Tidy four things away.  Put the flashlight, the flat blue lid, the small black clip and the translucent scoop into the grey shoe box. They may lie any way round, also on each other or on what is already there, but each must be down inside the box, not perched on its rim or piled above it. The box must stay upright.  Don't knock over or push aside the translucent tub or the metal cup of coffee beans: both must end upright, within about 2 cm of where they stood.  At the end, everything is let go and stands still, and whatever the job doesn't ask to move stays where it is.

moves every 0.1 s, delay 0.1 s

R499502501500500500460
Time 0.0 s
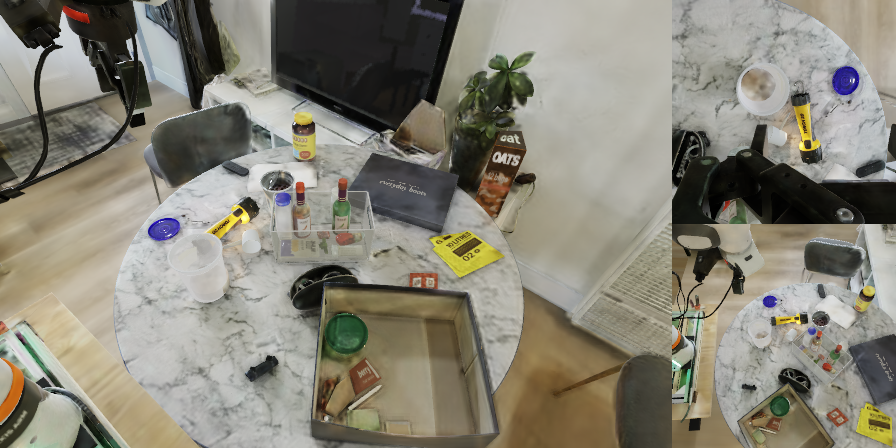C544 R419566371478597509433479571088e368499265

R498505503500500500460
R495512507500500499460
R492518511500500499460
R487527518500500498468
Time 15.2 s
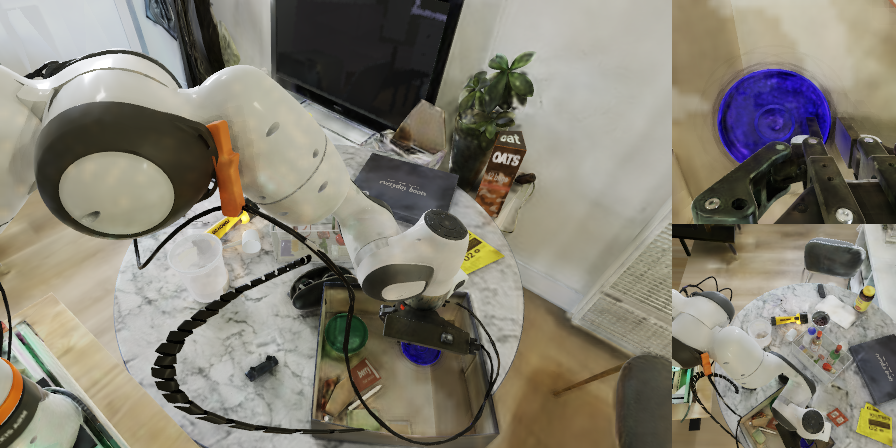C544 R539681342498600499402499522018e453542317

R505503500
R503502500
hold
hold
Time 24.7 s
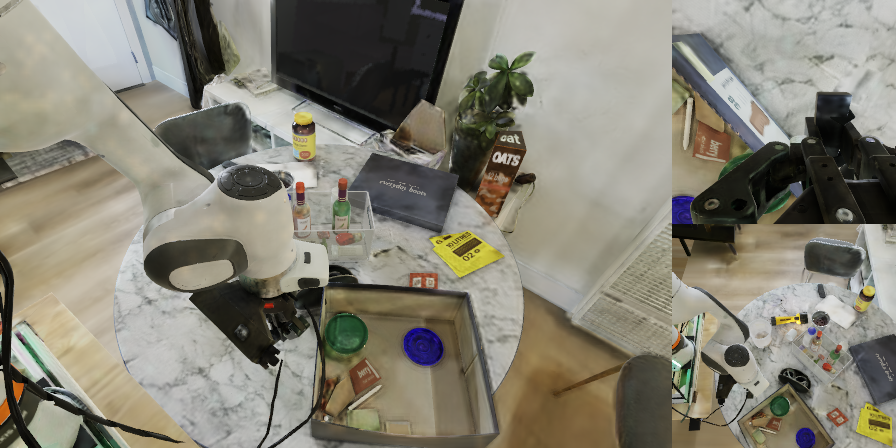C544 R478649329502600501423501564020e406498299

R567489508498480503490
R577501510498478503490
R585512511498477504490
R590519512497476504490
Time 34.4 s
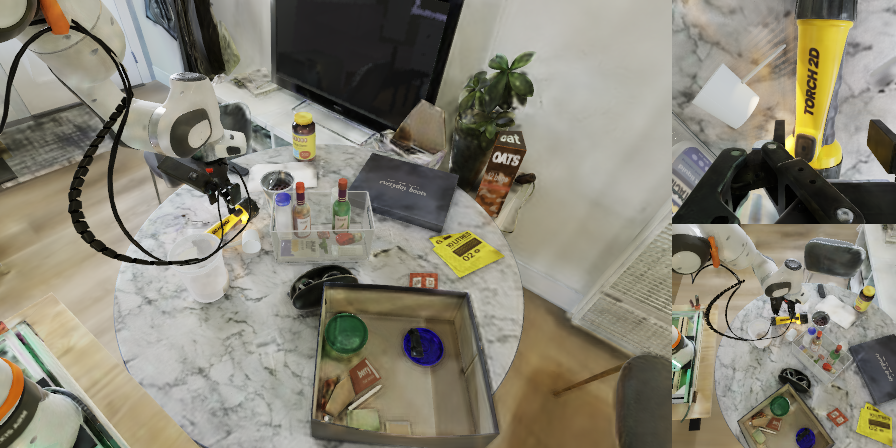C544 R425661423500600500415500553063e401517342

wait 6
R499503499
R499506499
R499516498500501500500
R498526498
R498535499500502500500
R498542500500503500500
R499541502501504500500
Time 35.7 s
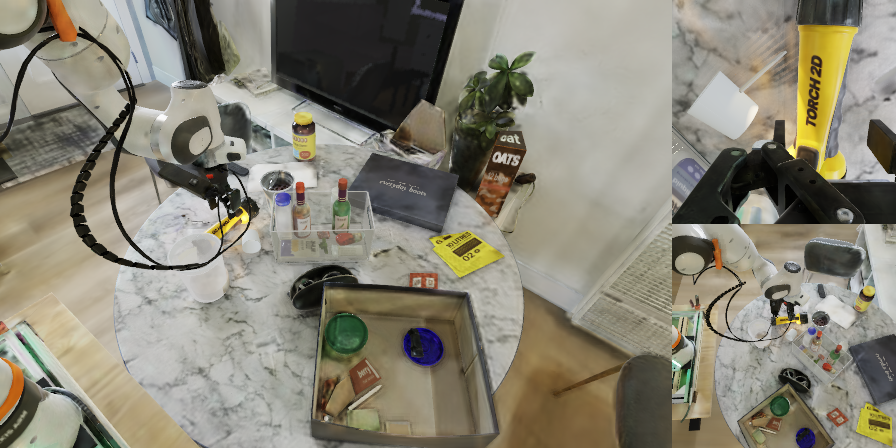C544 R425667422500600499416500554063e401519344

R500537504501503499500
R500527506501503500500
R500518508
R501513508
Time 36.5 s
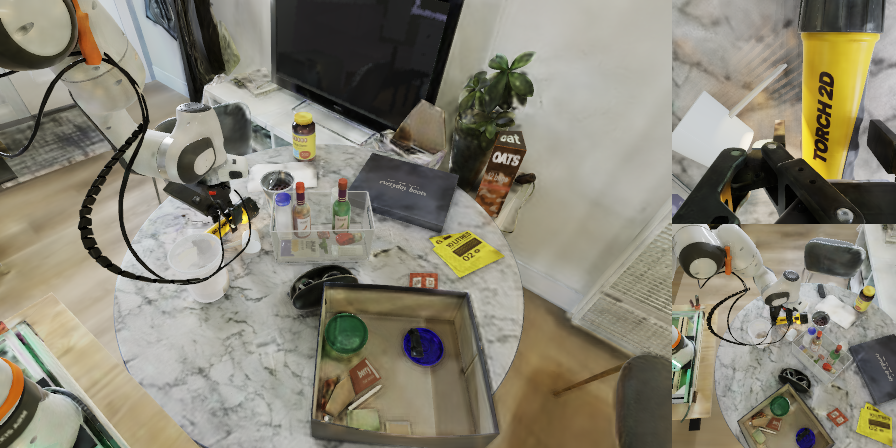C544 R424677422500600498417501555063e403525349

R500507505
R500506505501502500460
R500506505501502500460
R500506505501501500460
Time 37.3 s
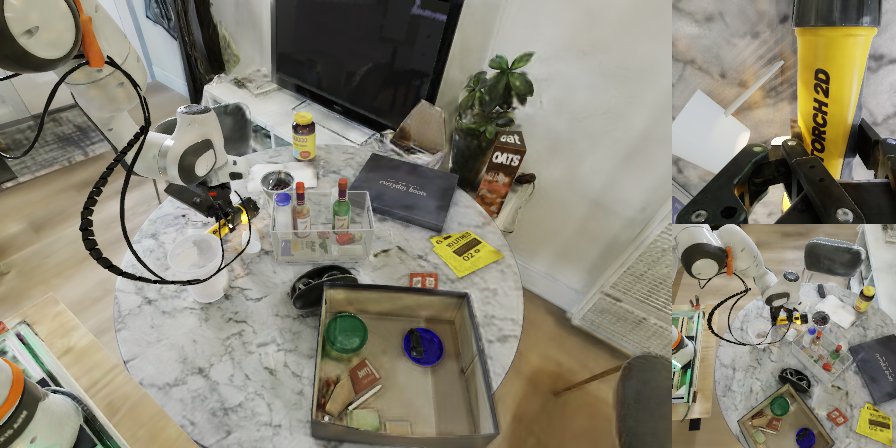C544 R424679422500600499417501556042e403526350

R500503502
R500503502
R500503502
R500503502
R500503502
R500503502
R500503502
R500503502
R500501502
R499499502
R498492502
R497485502
R494474502
R492462502
R490447501
R489436498
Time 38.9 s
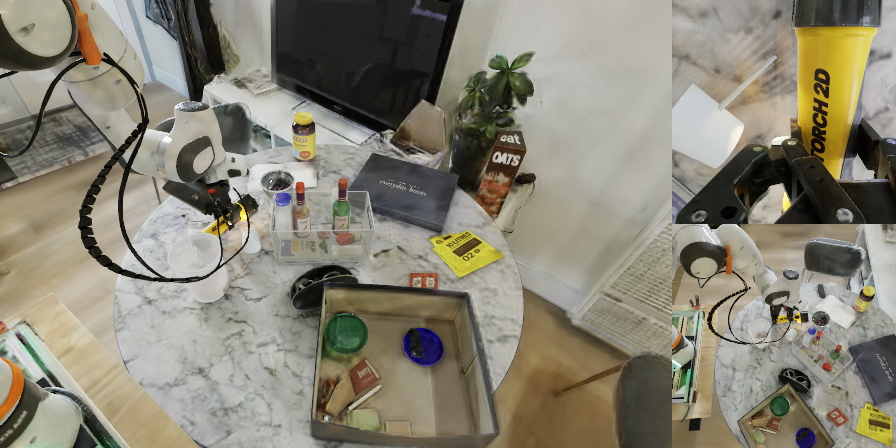C544 R423676424500600500417500556042e402525349

R488427491
R488421486498501501490
R494422478498502501490
R499424472498503501490
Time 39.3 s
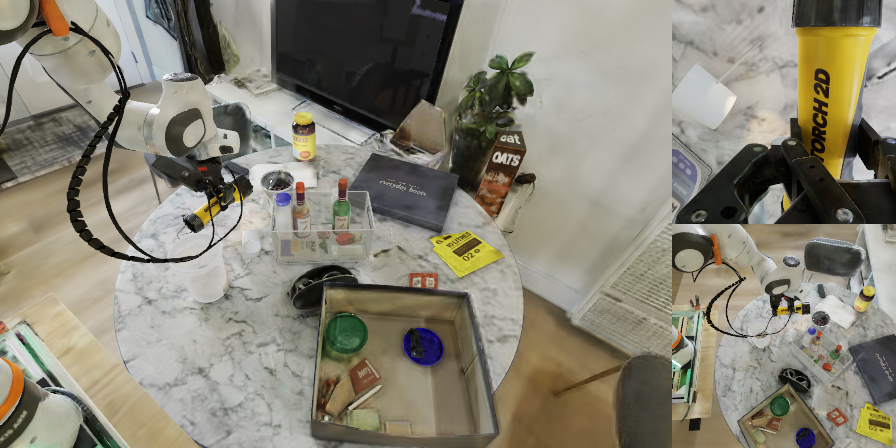C544 R421660427500600501417500556042e399517342

R508432464498504501490
R514438458498505501490
R523448450498507501490
R530455445499508501490
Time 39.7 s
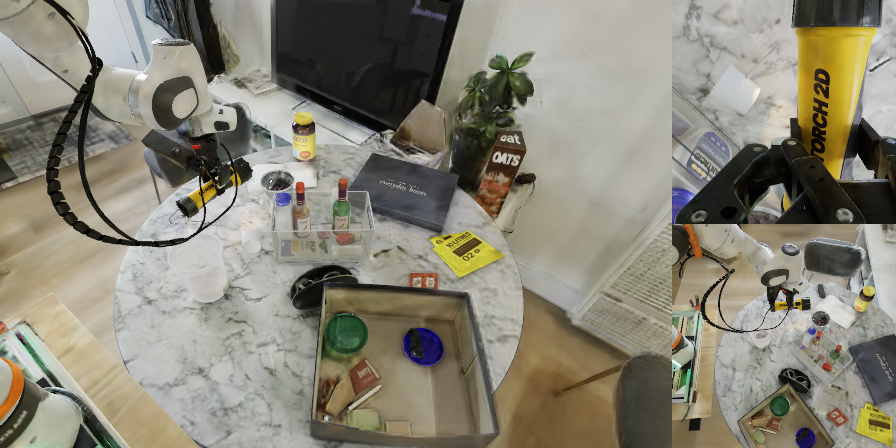C544 R424644422501600501420500560042e397508331

R539464437499509501490
R546470432499510502490
R553477426499510502490
R557481423499510502490
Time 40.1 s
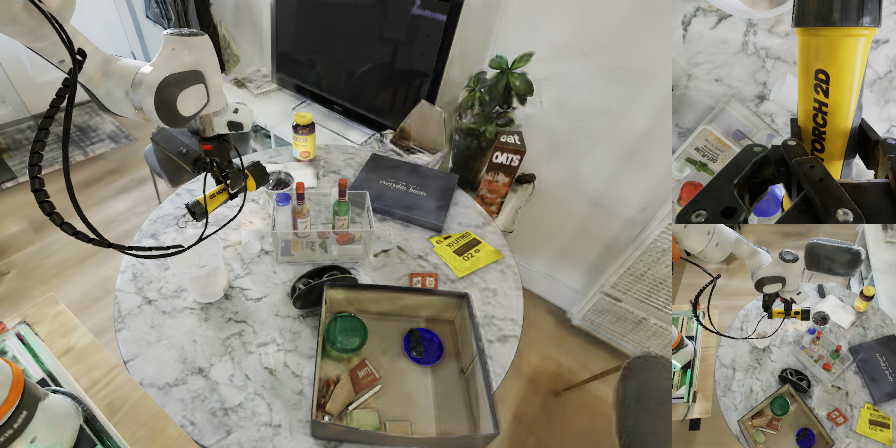C544 R439637407502600500427501569042e398502320

R558484423500510502490
R558485424501510502490
R558486426501510502490
R557486429502510502490
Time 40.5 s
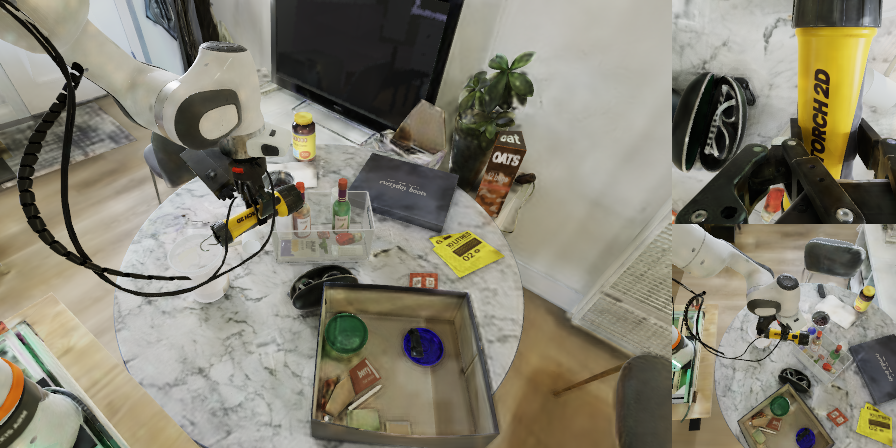C544 R460636386501600498437502578042e401500312

R557487431502510501490
R557488433502510502490
R557488435503510502490
R559489436503510502490
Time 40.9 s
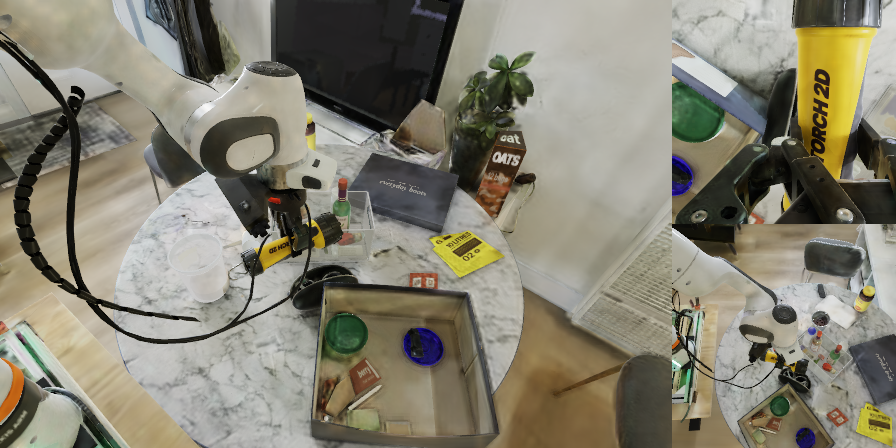C544 R480635364501600497448503586042e405499308

R562490438503510501490
R565492440502510502490
R565495441501510502490
R566497442501509503490
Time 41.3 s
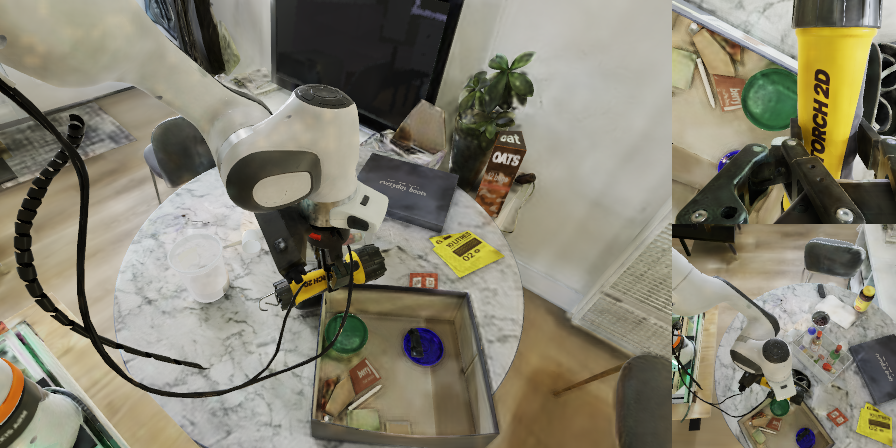C544 R502633341502600499462502592042e411501306

R562503447501509503490
R559508451501508503490
R552516458501507503490
R546523464501506503490
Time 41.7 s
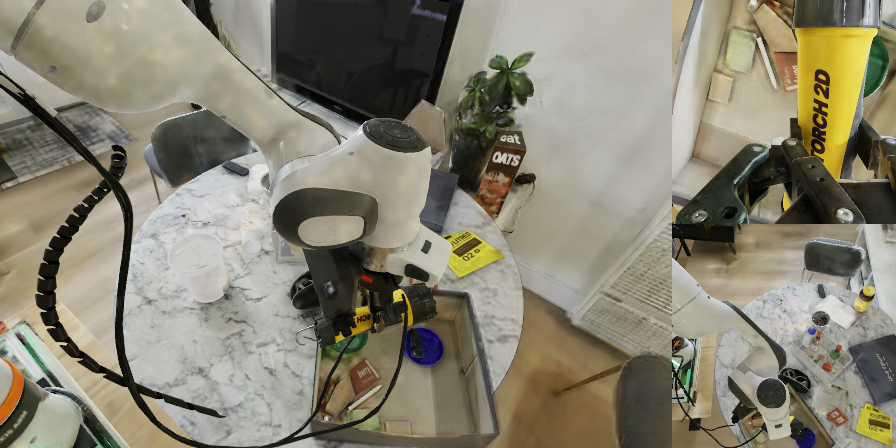C544 R518635325502600498472502596042e419505308

R539532471502504503490
R534538476502503503490
R527544484502502502490
R523547490503501501490
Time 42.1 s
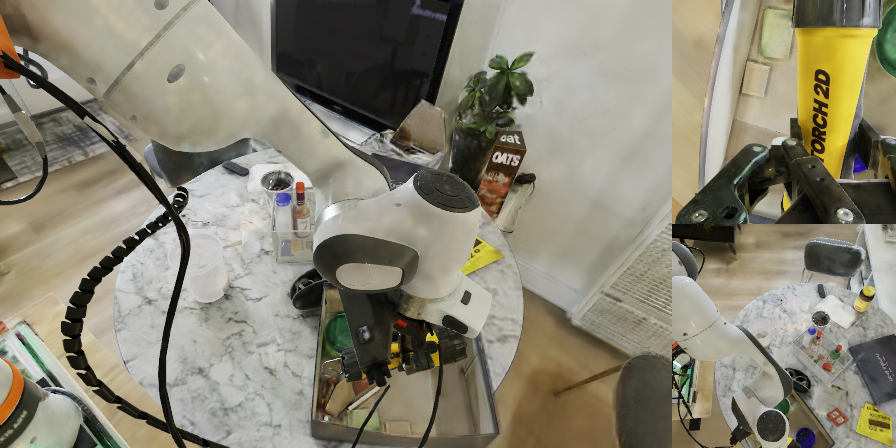C544 R528645314500600497478503598042e430513312

R517548497503500500490
R513548501503499500490
R510542503503498500490
R509536504504498499490
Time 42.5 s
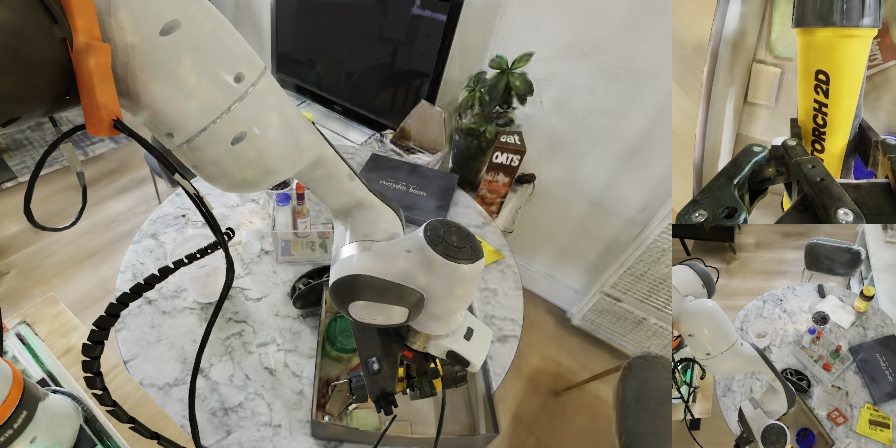C544 R531663312499600496480504598042e440523316

R509527504504498499490
R508520503504499499490
R507512503504499499490
R507506503504499499490
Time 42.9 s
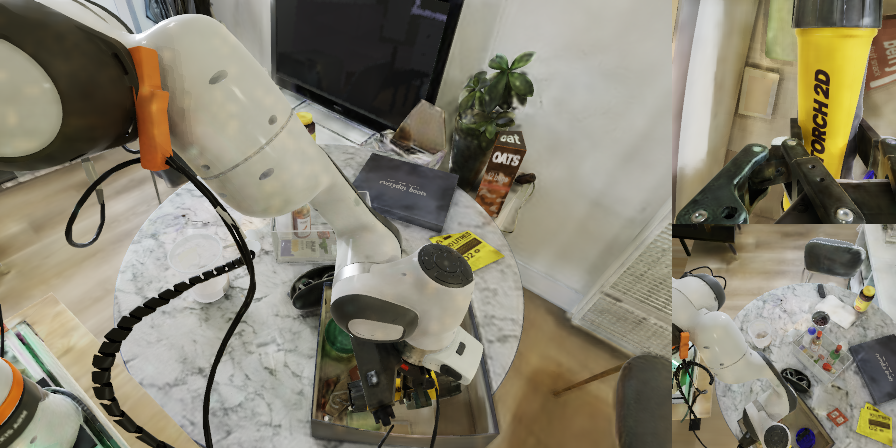C544 R532671312499600496480504598042e444528317

R506503503505499499490
R506502503505499499490
R505502503505499499490
R505503502504499499490
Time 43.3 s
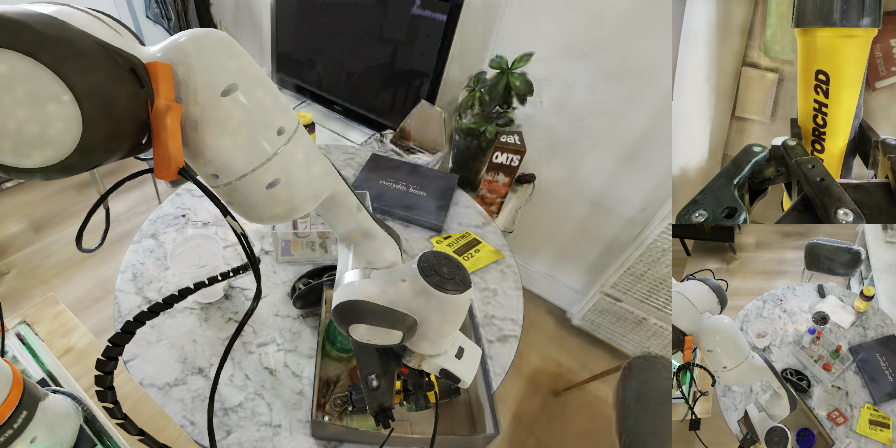C544 R532674312499600496480504598042e446530317

R504503503504499499490
R504503503504499499490
R504502503504499500490
R504501503504499500490
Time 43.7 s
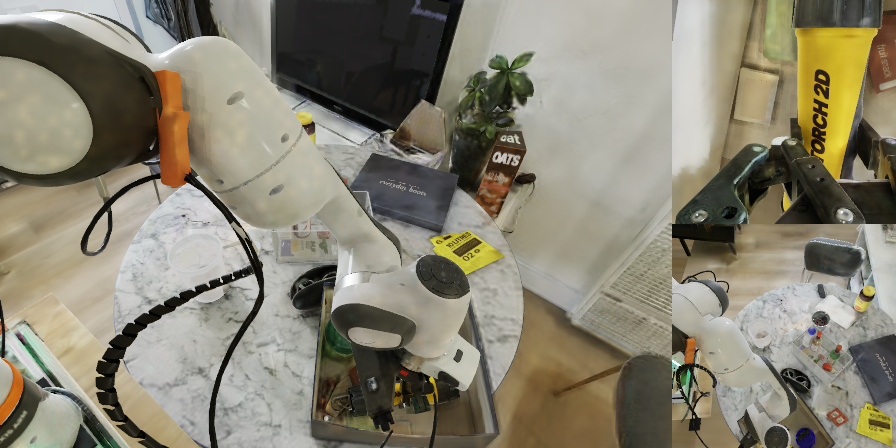C544 R532676312499600496480504598042e446532317

R505499503504499499518
R504498503504499499518
R504497503505499499518
R502498503505499500512
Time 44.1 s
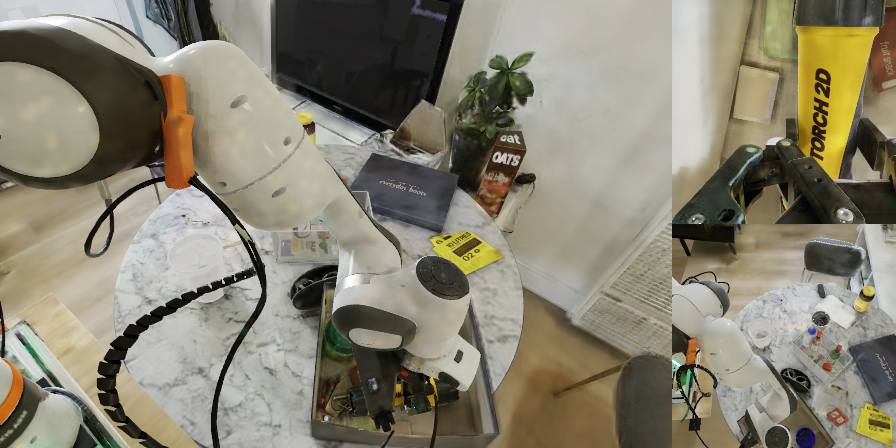C544 R533676312500600496480504598053e447532317

R500499502504499500500
R499499501503499501500
R498498501
R498498502
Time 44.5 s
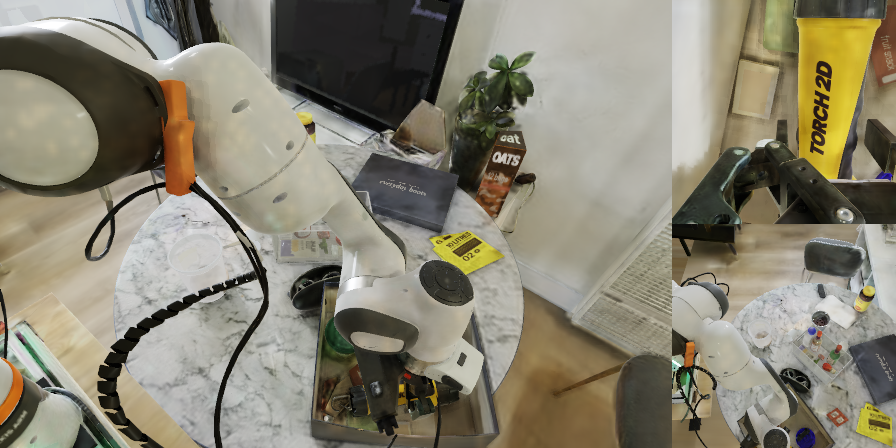C544 R534676312500600499479501598060e448532316

R497498503
R497498502
R497498501
R497498500
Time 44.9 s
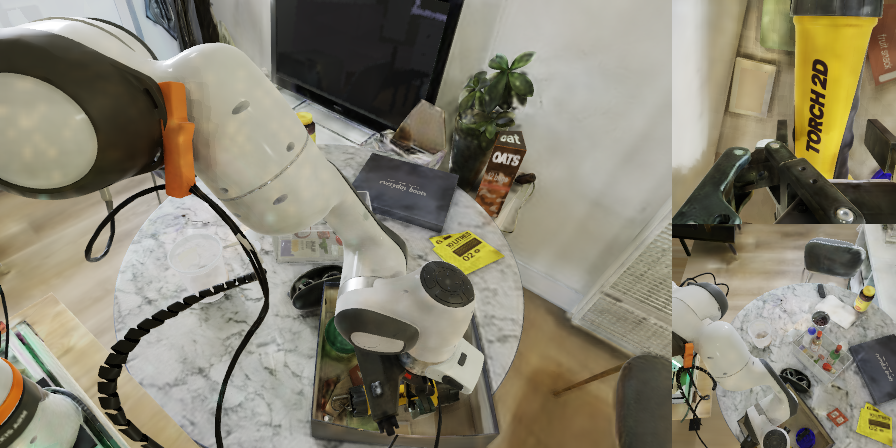C544 R534676313500600499479501598060e448532316

R497499499
R496499499
R496500499
R496500499
R497499499
R498499499
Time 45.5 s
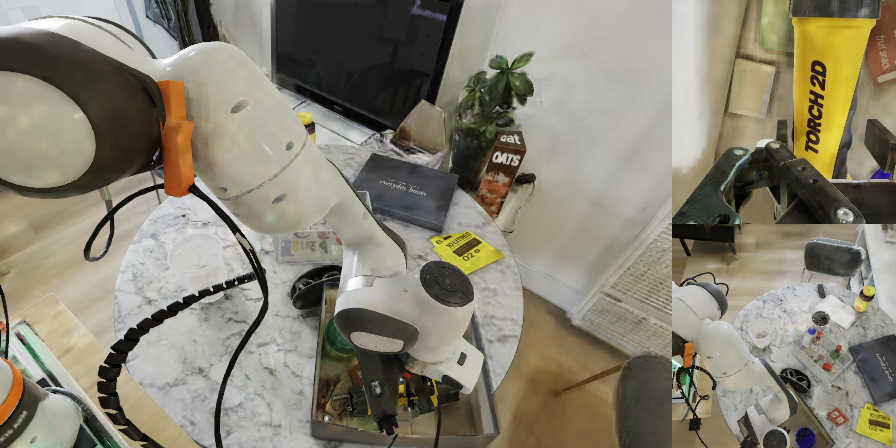C544 R534676313500600500479500598060e448532316

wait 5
R500498499
R500495499
R500489500
R500482500
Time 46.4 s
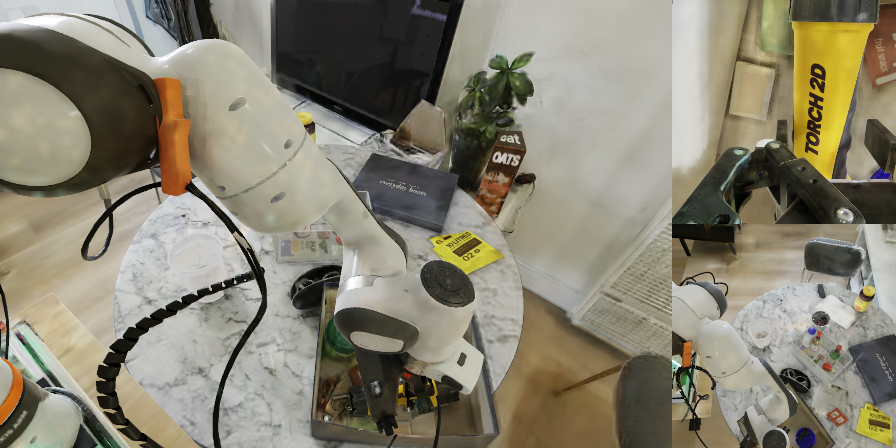C544 R533675313499600500479500598060e447531315

R499474501
R498467501
R492463505
R487460509
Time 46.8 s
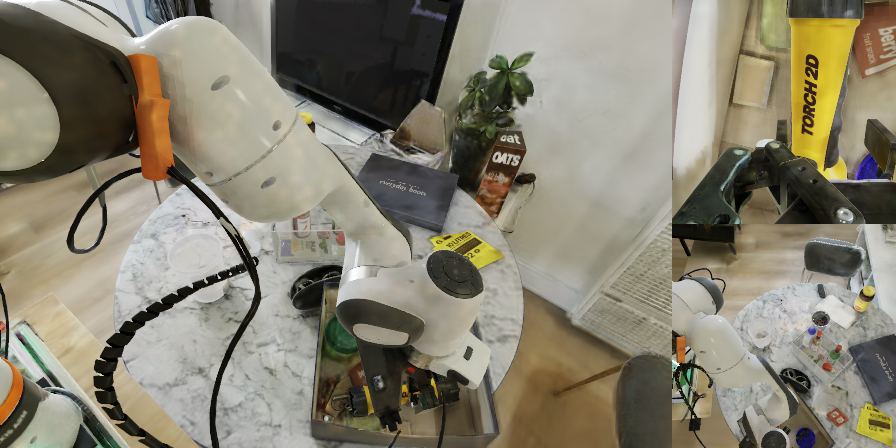C544 R534668313499600501479499598060e444527315

R479460515498500501474
R473459521498501501474
R465462528497502502477
R459464532497502502488
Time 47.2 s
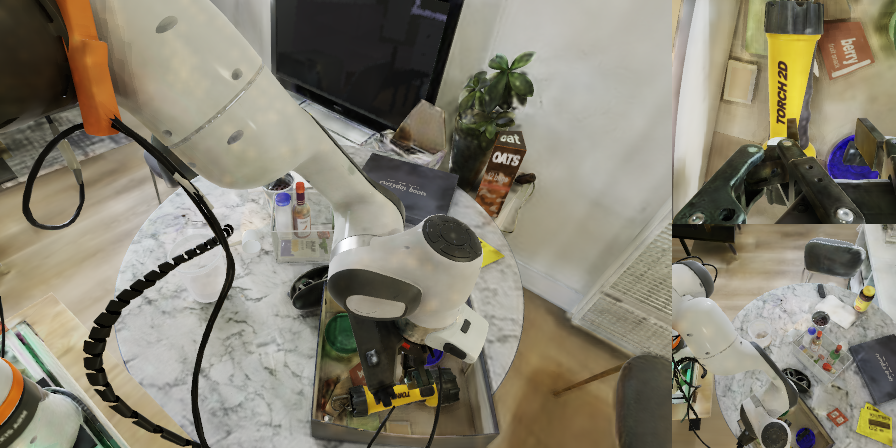C544 R529657318498600502478498598042e437519314

R451470539497502502500
R445475544497502502500
R438482550497503502500
R434487554497503503500
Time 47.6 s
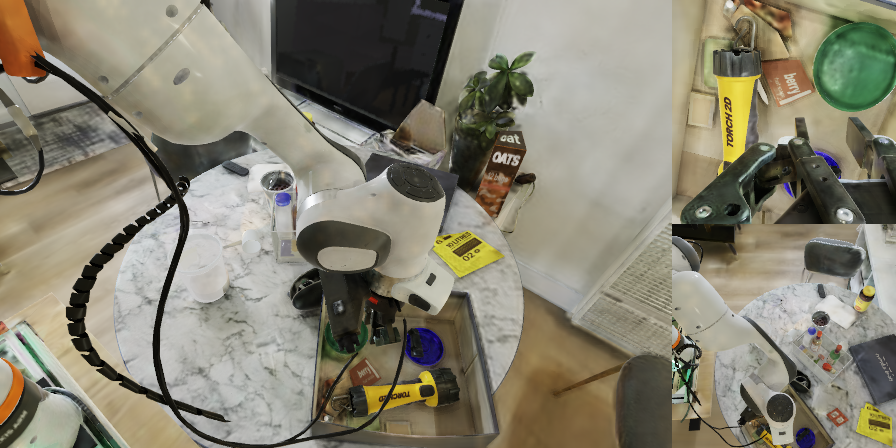C544 R515649331495600501480498598034e426511315

R431491557497503503500
R431493559497503502500
R432493560497503502500
R433493561498503502500
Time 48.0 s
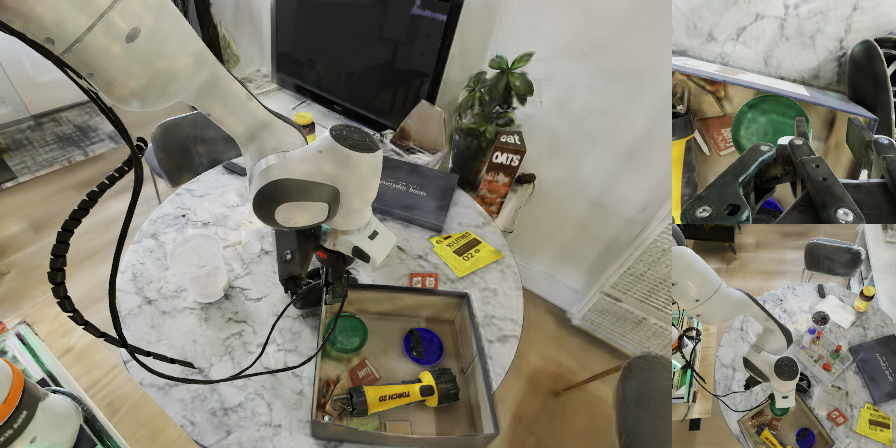C544 R494647350490599499482499598034e416506316

R434493561498503502500
R435493561498503502500
R436494561498503502500
R436494562498503501500
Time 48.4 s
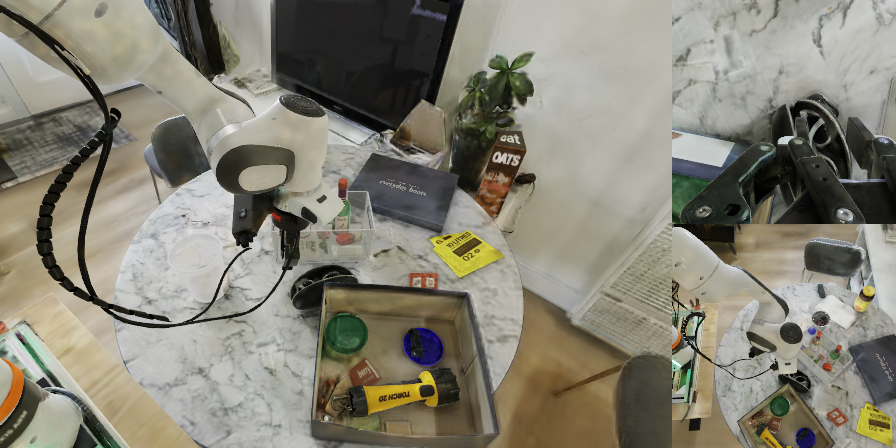C544 R472646369485599499483499599034e409503317

R438496561498504502500
R439498561498504502500
R445504558499504502500
R450510557499504502500
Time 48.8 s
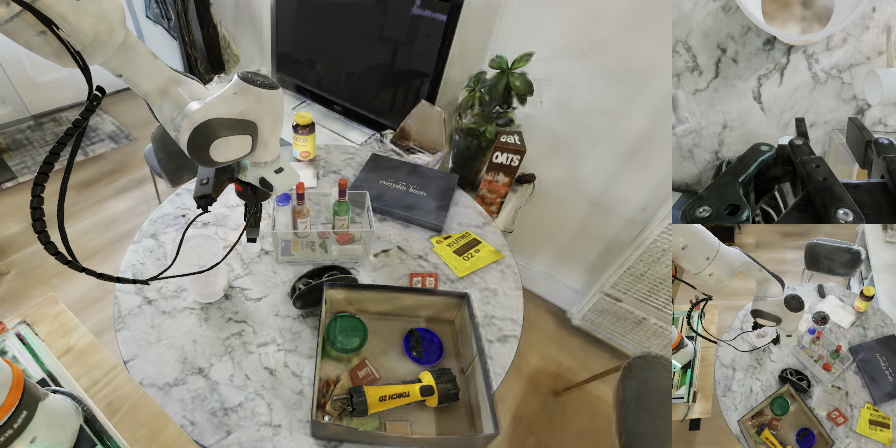C544 R451645386483598497484500599034e404503320

R459518552499504502500
R465526549499504502500
R474532543499504501500
R480535540499504501500
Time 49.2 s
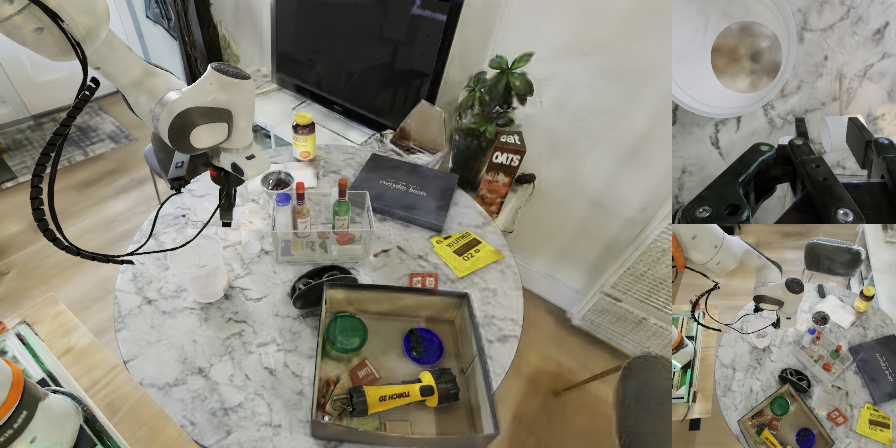C544 R434648399479598497486500599034e401505325

R489536534500504500500
R494537531501504499500
R500535525501504498500
R503533521501503498500
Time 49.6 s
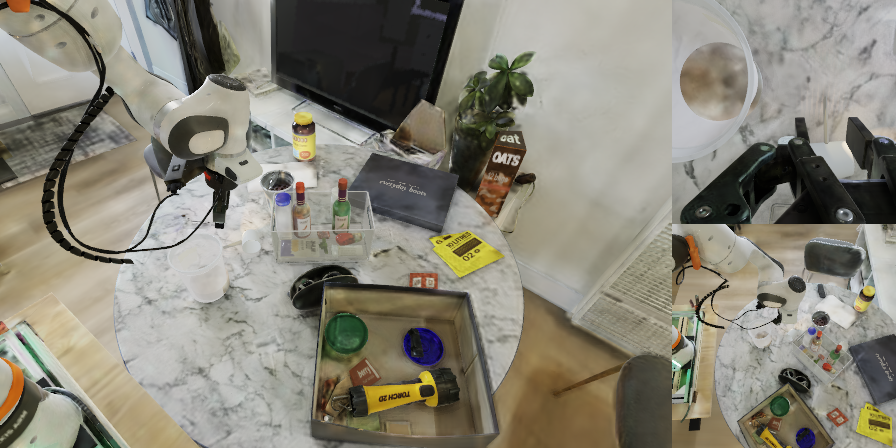C544 R429655404477597496487501599034e402509332

R504527518501503498500
R505522517502503498500
R505516517502502498500
R505512516502502498500
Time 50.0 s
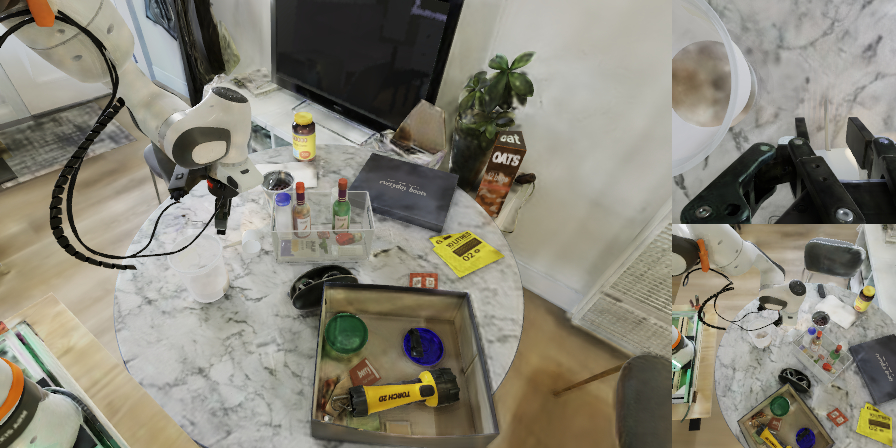C544 R429661405477597495488502599034e403512336

R505509516502502498500
R504508516503502498500
R504509515502502498500
R504509515502502498500
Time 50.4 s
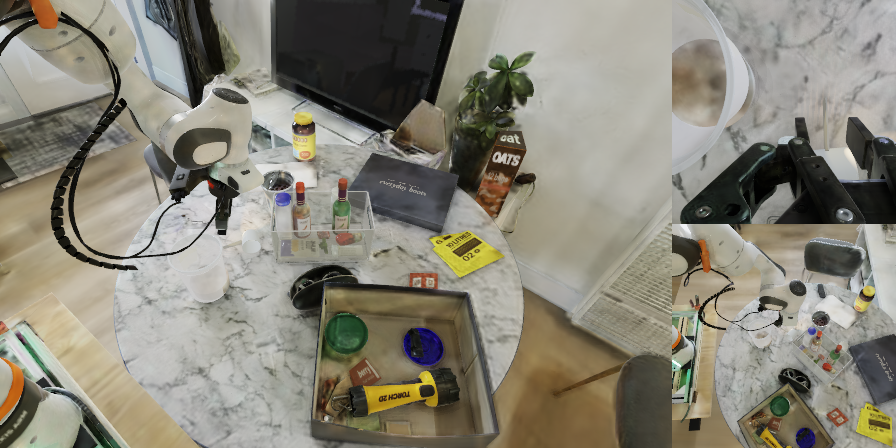C544 R429661405477597495488502599034e403513336

R503508512
R502507509
R501504505
R501501502
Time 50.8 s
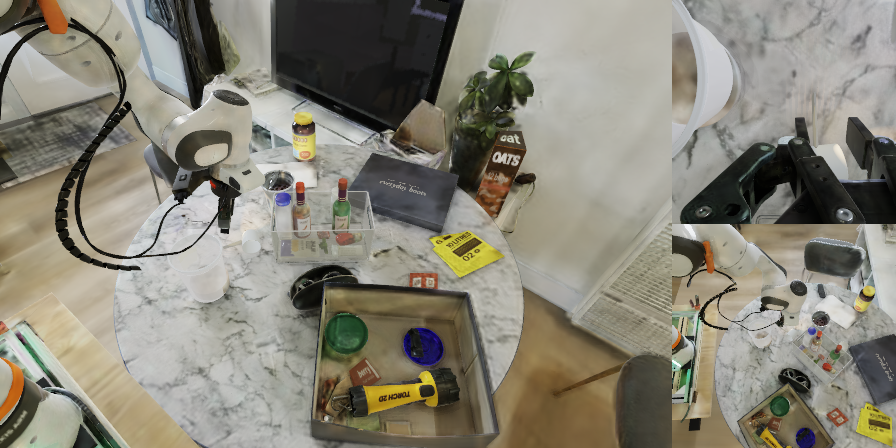C544 R430663408479598497489501599034e404515338

hold
R500498499
R500498498
R500498498
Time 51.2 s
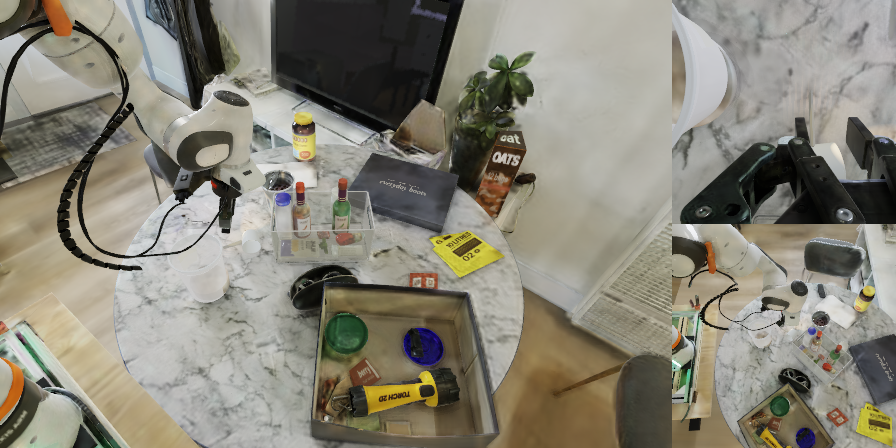C544 R430664409479598497489501599034e404516339

R500498498
R500498498
R500498498
R499498498
R499498498
R500501498
R500505498
R501515498
R502525498
R503535498500498500500
R503543499
R503543501
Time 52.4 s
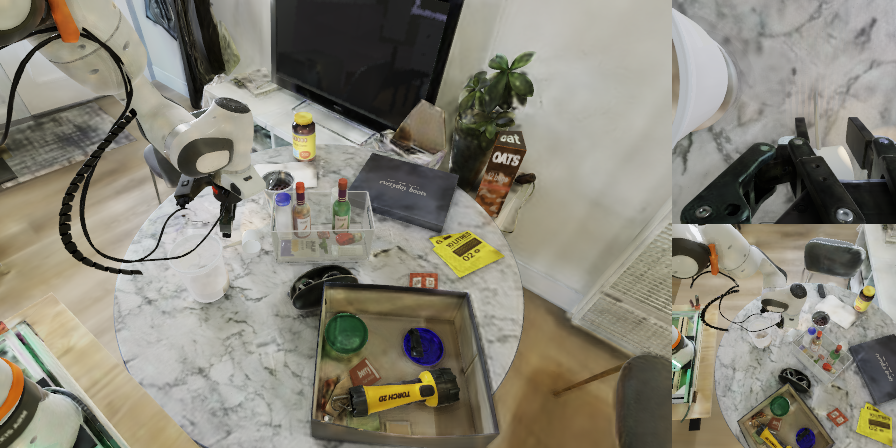C544 R430670408479598497490501600034e405518342

R504540503
R504531505
R504522506502497501500
R503515507502498501500
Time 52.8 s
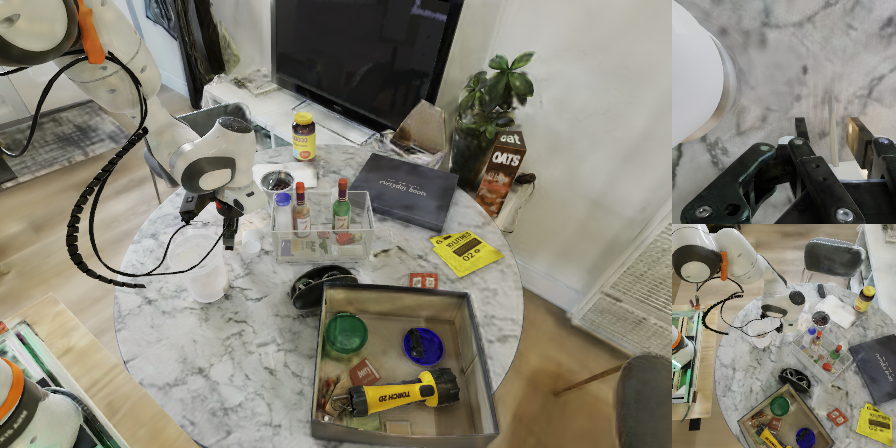C544 R431678407480598496490502599034e407523346

R502511507
R501510506
R501510505
R501509504
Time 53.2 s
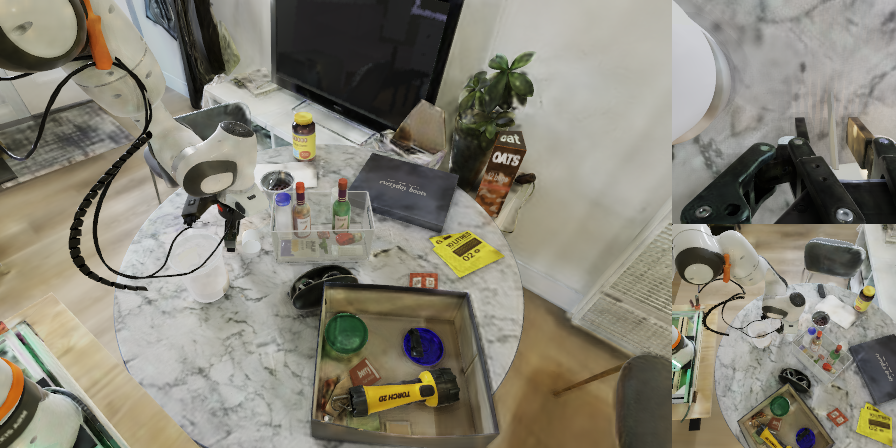C544 R431680407479598497490501600034e408524347

R501508504
R502507504
R502507504
R501507504501497501466
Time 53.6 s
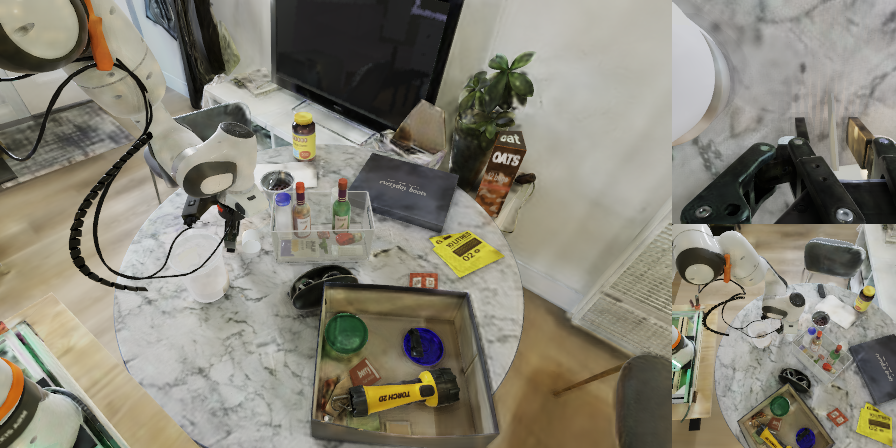C544 R431680407479598497490501599034e408525347

R501507503501498500466
R501505503500499500469
R500503502500499500479
R500500501500499500489
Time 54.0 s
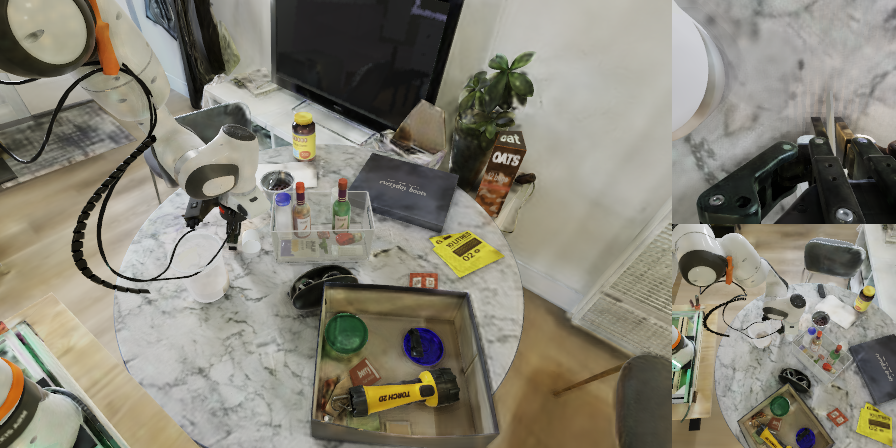C544 R431682408479598497488501599007e409526348

hold
R500495499
R500492499
R499483499
R499474498
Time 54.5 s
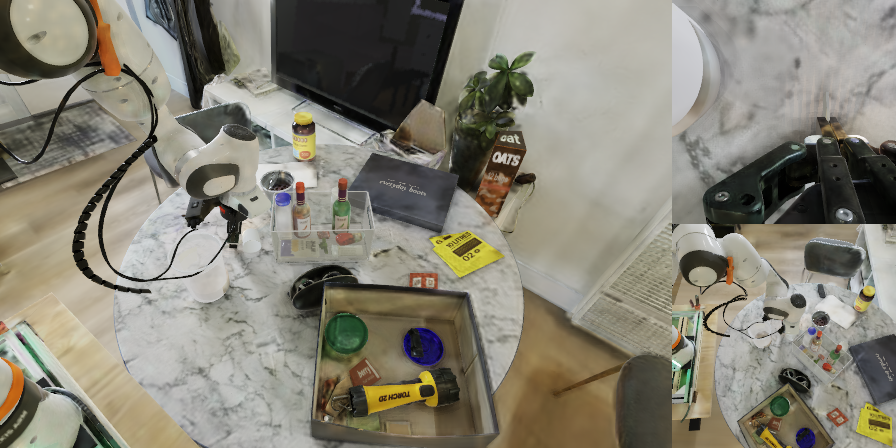C544 R431682409479598497488500599002e409526348

R499465497
R498458494
R497457490
R496458487497500501498
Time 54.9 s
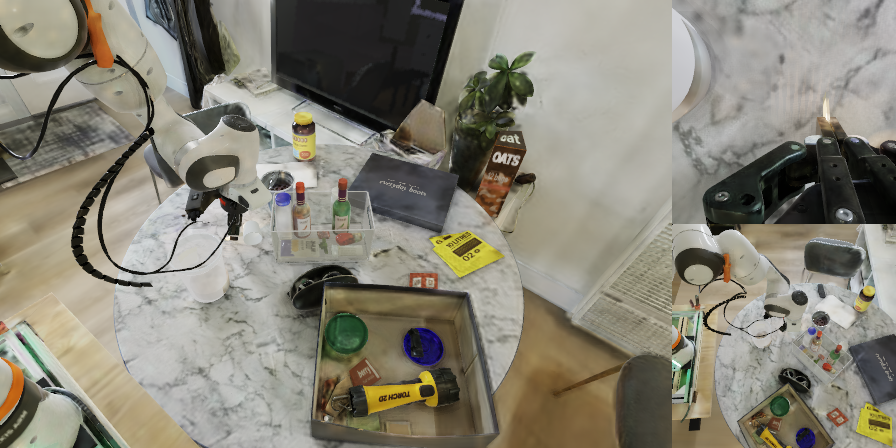C544 R432675412479598500488497599002e408523345

R496469484496500500498
R496478483496500500498
R496486483495500499498
R496490483495500499498
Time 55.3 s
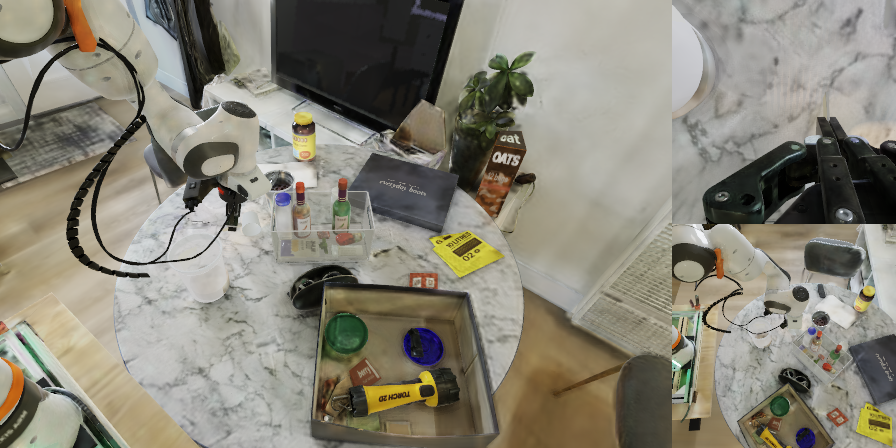C544 R432669413478598501487496599002e407519342

R497491484495501499498
R497491485495501499498
R497490488497501499498
R497492492
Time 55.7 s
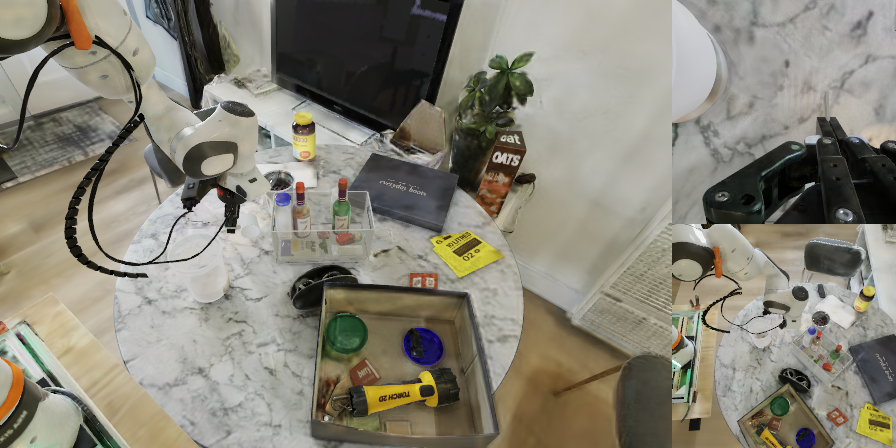C544 R432669410479598498488499599002e406519342

R498494496
R499498498
hold
R501502501
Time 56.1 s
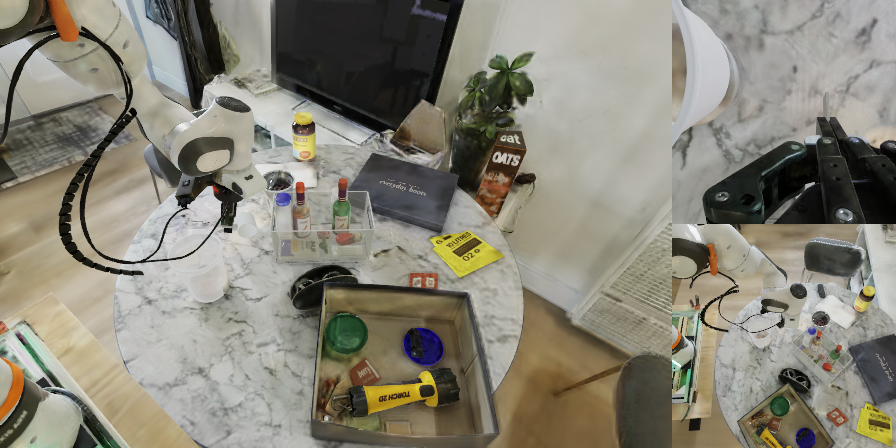C544 R431666408479598497488500599002e405516340

R501503501
R501503502
R501503502
R501503502
R501503502
R501502502
R501502502
R501500502
R501498502
R501491502
R501484502
R501472502
R500462501
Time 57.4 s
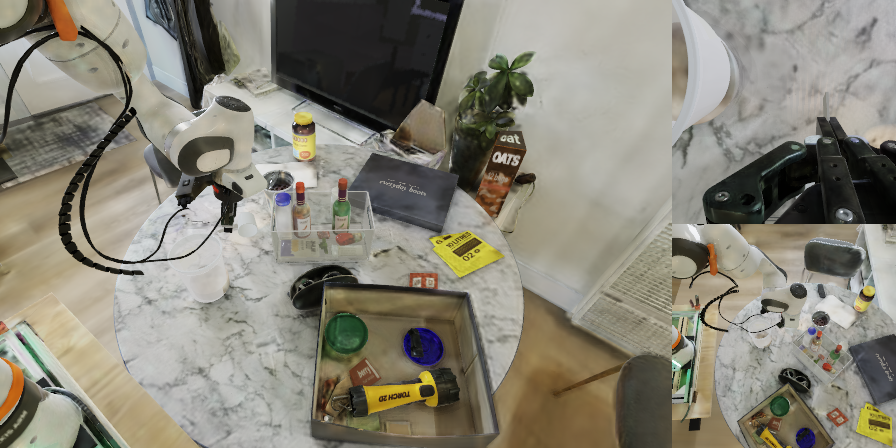C544 R431666408479598497488500599002e405516339

R502452498500499501498
R503446496499498501498
R508444489499496500498
R513443485500494500498
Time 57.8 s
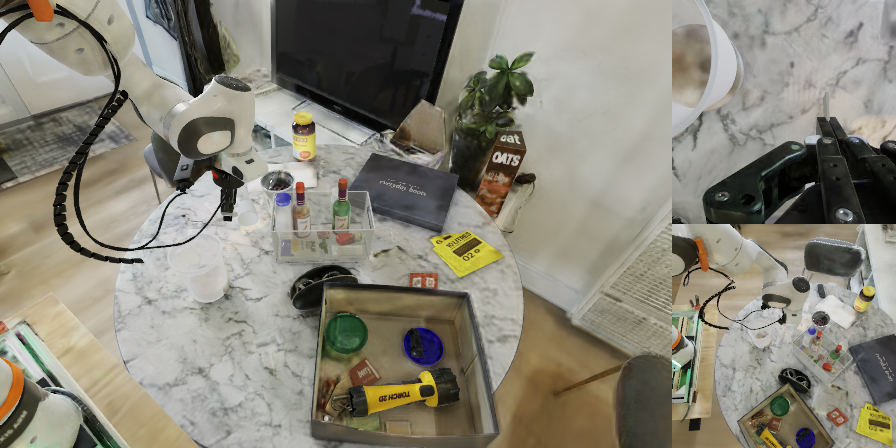C544 R433655409479598497486500599002e403511334

R521447478500490500498
R527451472500486501498
R537458464500482501498
R545464459501479501498
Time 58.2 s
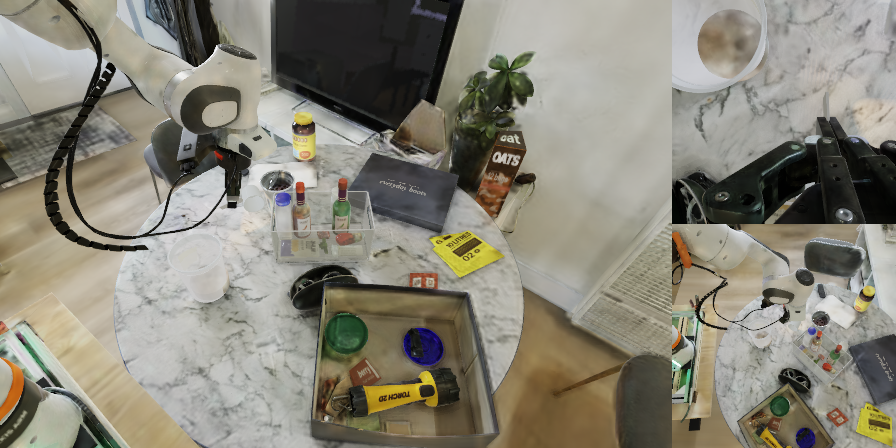C544 R440641404480598494477501597002e402506326

R554473454501475501498
R560480451501472502498
R566487448501468502498
R570491446500466502498
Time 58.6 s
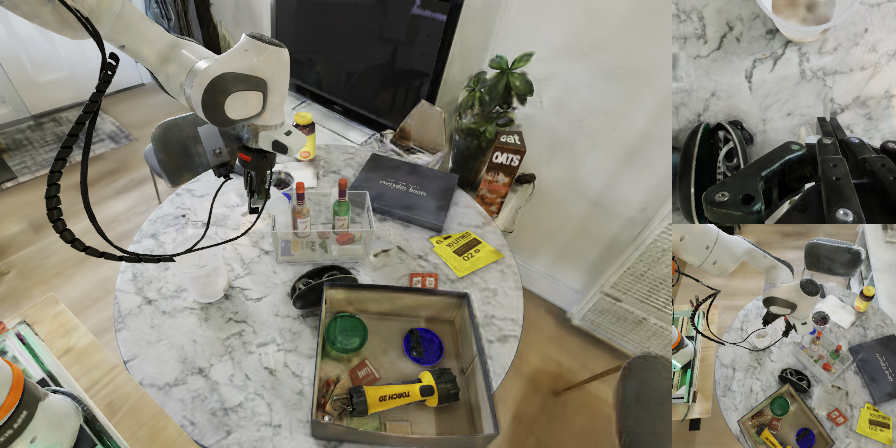C544 R457634390482598490455501589002e405503319

R572494446500465501498
R574496448500465501498
R575499449500465502498
R576500449500465502498
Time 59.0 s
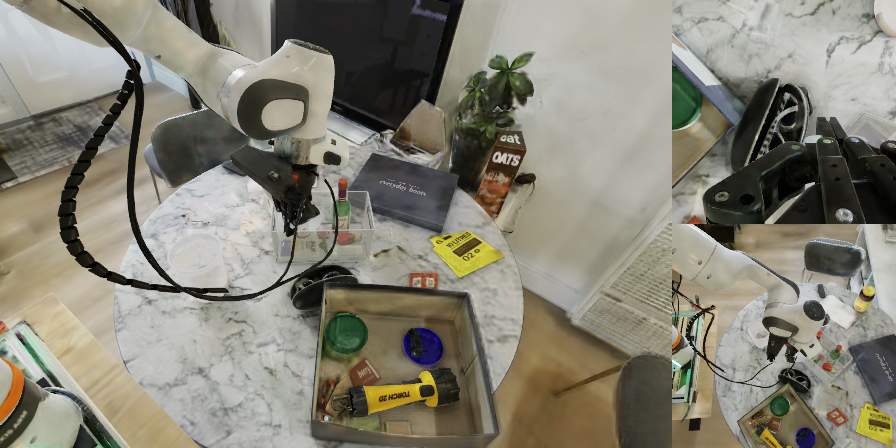C544 R482632369488598484425501566002e410504316

R577501450500464502498
R578502450500464501498
R576506454500466501498
R574510457500467501498
